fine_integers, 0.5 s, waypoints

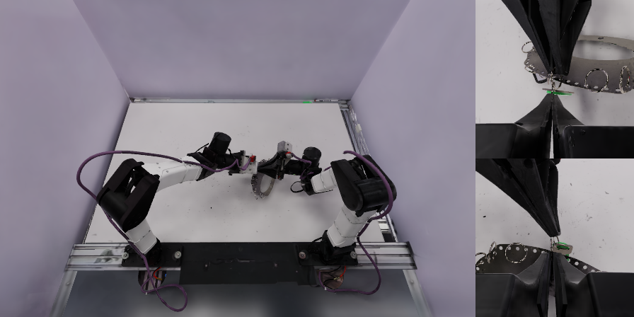R 300 -82 100, 19 98 -7, 98 -19 -6, 2. L 305 -41 106, 12 -87 -48, -91 10 -40, 2. Camera -110 11 854, 52 -1 -86, -1 -100 0
29986,-8191,10039,-14262,-11099,-12683,187,30532,-4129,10554,13634,-19331,12379,236

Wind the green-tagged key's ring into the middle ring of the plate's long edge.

29639,-8088,9982,-14116,-11181,-12638,0,30922,-4277,10595,11419,-20125,11988,0
